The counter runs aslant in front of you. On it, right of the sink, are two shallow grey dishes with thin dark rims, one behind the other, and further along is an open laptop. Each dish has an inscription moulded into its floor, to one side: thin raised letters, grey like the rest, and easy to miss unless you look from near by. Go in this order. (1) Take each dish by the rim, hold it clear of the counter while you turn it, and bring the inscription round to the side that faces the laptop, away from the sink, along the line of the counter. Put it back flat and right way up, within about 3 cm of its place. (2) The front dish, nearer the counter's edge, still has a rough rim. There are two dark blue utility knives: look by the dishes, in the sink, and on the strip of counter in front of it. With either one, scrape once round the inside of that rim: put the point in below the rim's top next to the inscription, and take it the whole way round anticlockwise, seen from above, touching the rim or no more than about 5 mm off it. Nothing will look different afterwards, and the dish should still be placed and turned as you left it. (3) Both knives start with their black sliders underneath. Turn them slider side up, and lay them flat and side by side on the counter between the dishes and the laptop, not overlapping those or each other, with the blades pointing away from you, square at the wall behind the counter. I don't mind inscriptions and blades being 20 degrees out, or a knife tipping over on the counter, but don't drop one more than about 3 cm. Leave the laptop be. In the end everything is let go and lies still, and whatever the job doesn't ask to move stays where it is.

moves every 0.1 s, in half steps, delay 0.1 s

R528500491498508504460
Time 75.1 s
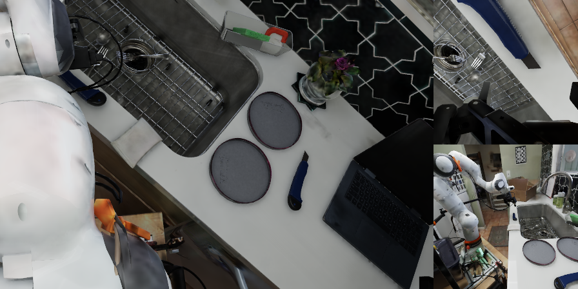C560 R481694367509596526404516475088e499592240

R554500483494518506460
R580500476492526510460
R592498468491530511460
R593494459489530512467
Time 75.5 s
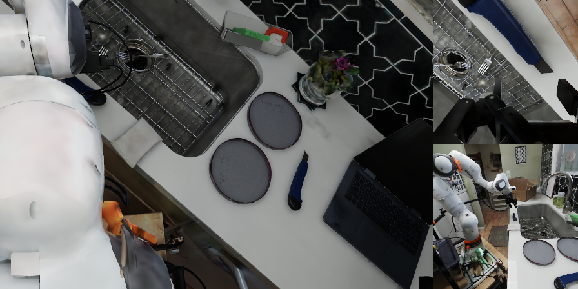C560 R490695366509597523402513484055e499592239

R589492457489530512477
R587490454489530512487
R585490455489528512500
R585492455489528512500
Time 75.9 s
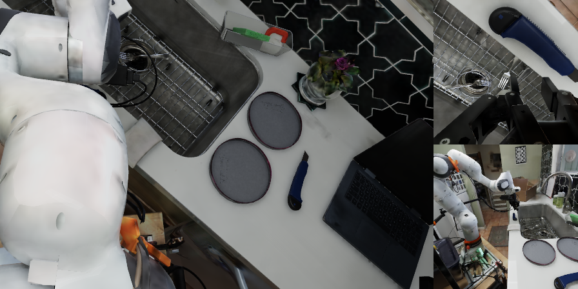C560 R505695362507598518400507500032e501592238

R585492455489528512500
R584492456491528511500
R583490459491528511500
R583488462491528511500
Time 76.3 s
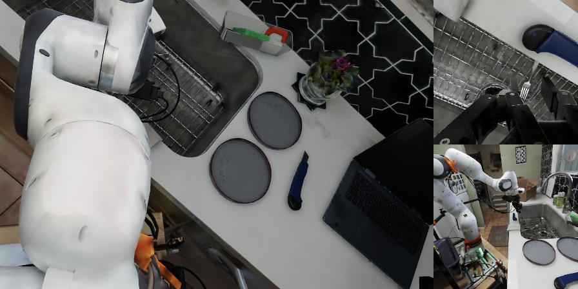C560 R518696358505599513401503514032e501593236

R583486462489530509500
R583484466489530509500
R583486469491530508500
R582488472490530507500
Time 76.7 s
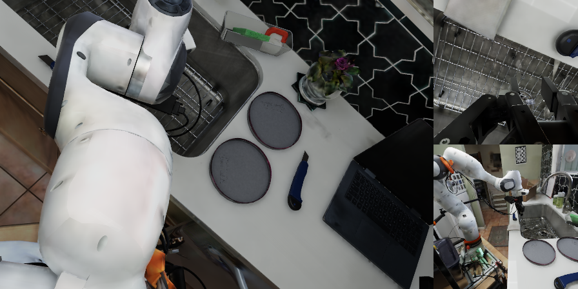C560 R532695352503600509404501528032e502593236

R582492472490530507500
R583494473489530505500
R585498477489530505500
R587500476489532505500
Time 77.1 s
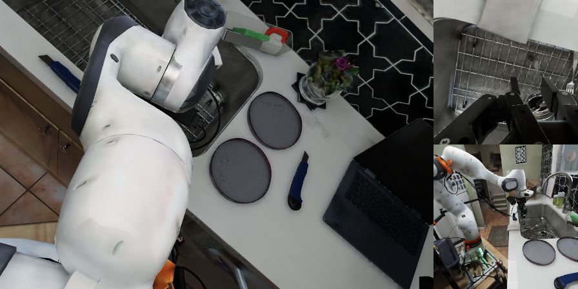C560 R544695348502600506409499541032e502593237

R590504476489532505500
R590506476491532504500
R592508475491532504500
R592510475492532503500
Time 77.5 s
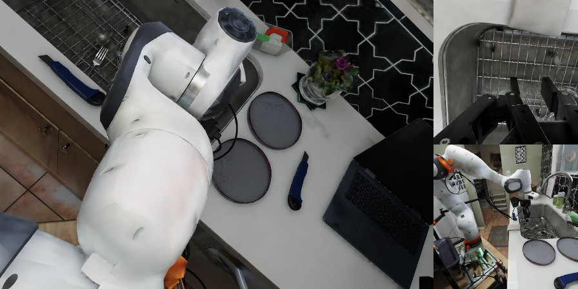C560 R557697344501600504416499554032e504592241

R593512477492532503500
R593516477494532502500
R595518480494532502500
R594520483496532501500
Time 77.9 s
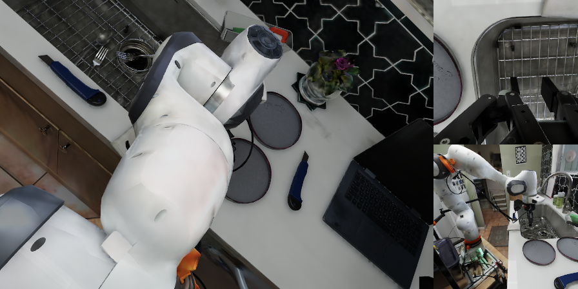C560 R570700339500600501425500566032e506592246

R594520486498532501500
R569514495498524501500
R563514497500522500500
R556512501500520500500
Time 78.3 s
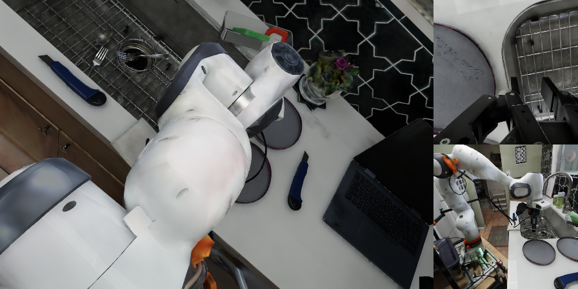C560 R581703336500600499434501575032e509592251

R555512499501520502500
R548508499501516502500
R543506500501514502500
R538504503502512499500
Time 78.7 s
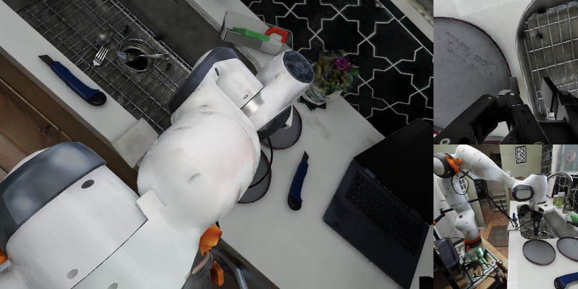C560 R587705334500600499440501580032e510593254

R534504504502510499500
R531504503502510499500
R528502503501510502500
R528502503501510502500
